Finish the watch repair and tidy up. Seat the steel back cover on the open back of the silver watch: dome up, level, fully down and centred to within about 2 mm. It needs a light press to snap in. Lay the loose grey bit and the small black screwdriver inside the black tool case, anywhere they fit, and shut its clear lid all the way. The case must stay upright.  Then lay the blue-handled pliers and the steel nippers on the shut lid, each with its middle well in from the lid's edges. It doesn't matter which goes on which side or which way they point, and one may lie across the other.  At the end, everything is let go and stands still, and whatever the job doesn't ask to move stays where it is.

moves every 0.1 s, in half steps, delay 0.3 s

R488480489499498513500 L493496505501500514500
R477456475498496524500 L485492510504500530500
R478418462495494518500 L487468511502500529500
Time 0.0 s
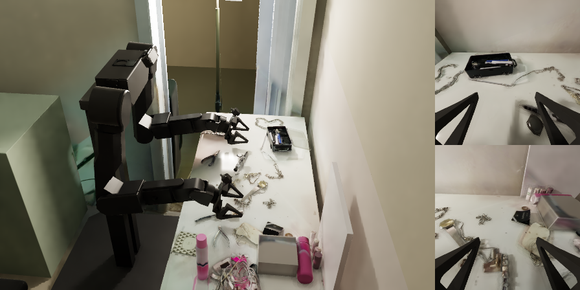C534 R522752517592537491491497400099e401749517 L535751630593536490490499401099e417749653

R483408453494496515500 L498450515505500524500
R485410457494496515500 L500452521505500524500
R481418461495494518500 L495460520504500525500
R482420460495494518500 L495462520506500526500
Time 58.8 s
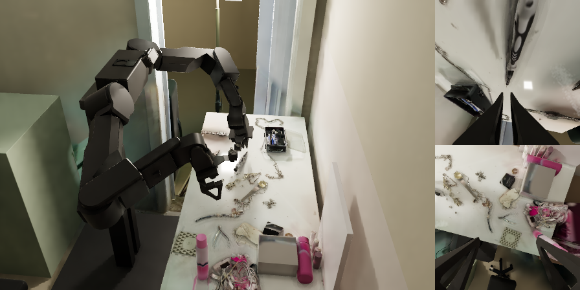C534 R498711493533594505515500401099e419678446 L530759617524595521405519525012e503674673

L424494456503516506500e520488456
L424496459504516509500e524480449
L433486464506520506500
L445478459503516502500
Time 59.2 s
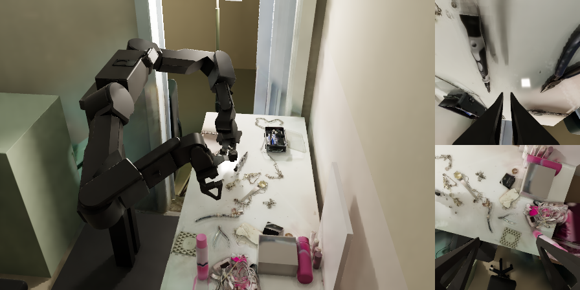C534 R498711493533594505515500401099e419678446 L515761612521595524406512532012e504677669

L442484465502516504500e518482448
L458488473500512504500e518472453
L470482480502512501500
L485476482501506498500
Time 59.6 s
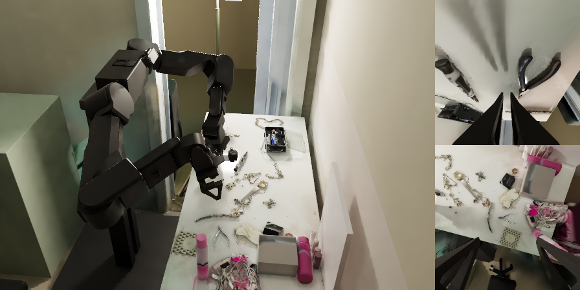C534 R498711493533594505515500401099e419678446 L501762606518594528409505540012e507677661

L474482481500508500500
L474486481499508502500e511478465
L477488487499508502500e510474467
L490482490501508498500
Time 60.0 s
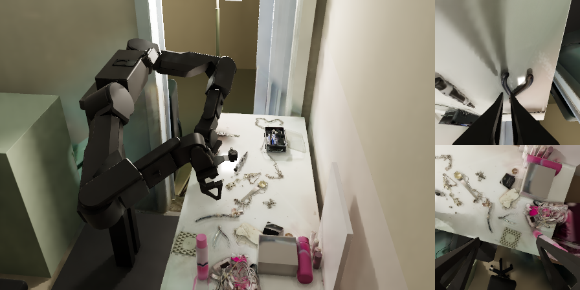C534 R498711493533594505515500401099e419678446 L494763603517594529411502545012e509677653

L498478487
L497482489498504499500
L491484488500506500500
L490484490e507478476
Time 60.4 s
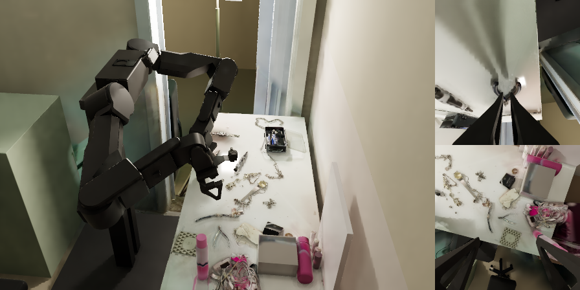C534 R498711493533594505515500401099e419678446 L489764602516594530412500547012e510677648

L492486491e506476481
L503480495498506499500
L512478495
L511480497
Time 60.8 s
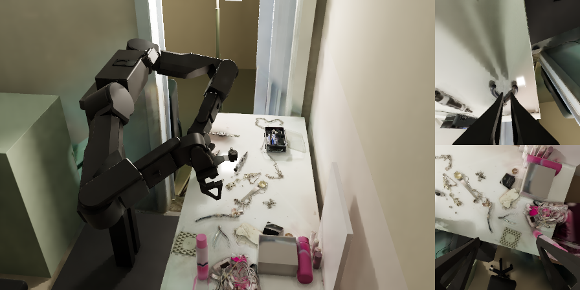C534 R498711493533594505515500401099e419678446 L487764601515594531412498548012e511677646

L509482496
L509482496
L506486497
L504492498
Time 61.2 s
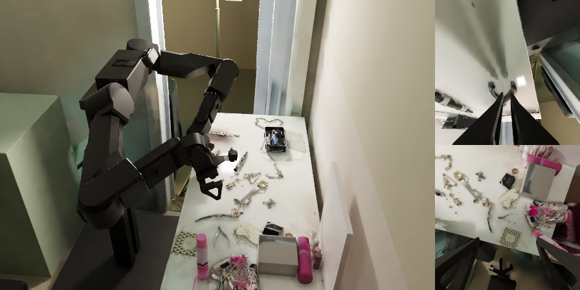C534 R498711493533594505515500401099e419678446 L486764600515594531413498549012e511676645

L501496498
hold
hold
hold
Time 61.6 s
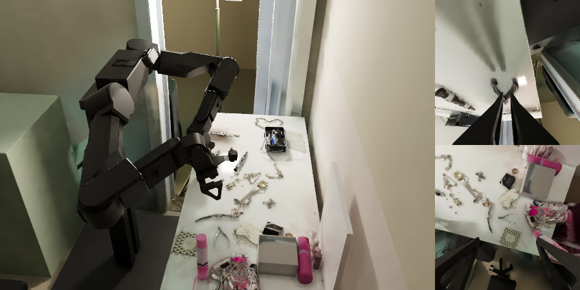C534 R498711493533594505515500401099e419678446 L487762600516594530413499550012e511674644

hold
L505498507500500500540
L511498513500498500540
L516496516501496498540
L519498523501496498526
L518504524500496500514
L518508524
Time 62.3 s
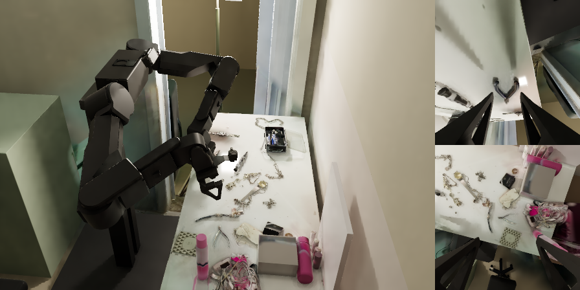C534 R498711493533594505515500401099e419678446 L488761600517594529414500551052e511673645

L514516520504494498500
L514520515504494498500
L507524511
L510526510
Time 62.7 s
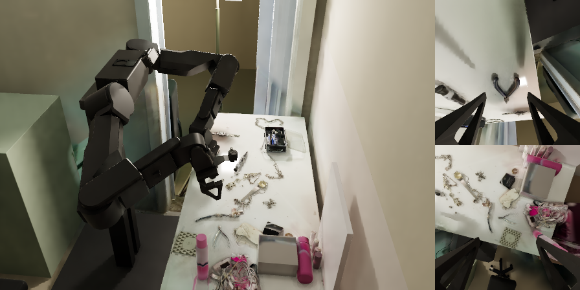C534 R498711493533594505515500401099e419678446 L489761602515595528414499550072e511672647

L506526510
L504528509e493532512
L502530508e492536514
L500526507
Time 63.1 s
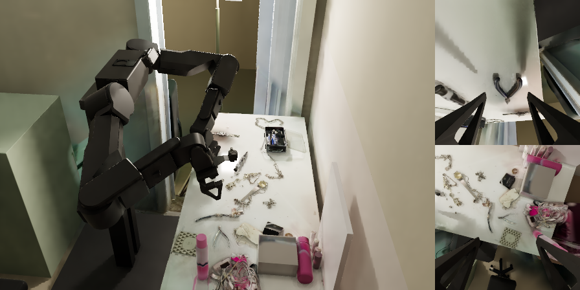C534 R498711493533594505515500401099e419678446 L490762602516594529413500550072e511673647

L506520513
L509518512
L509518512
L506516513
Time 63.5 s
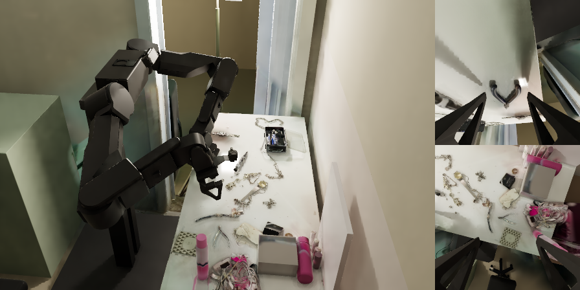C534 R498711493533594505515500401099e419678446 L489765602516595529414499551072e511676648

L506514513
L504514514
L505514512
L504512509
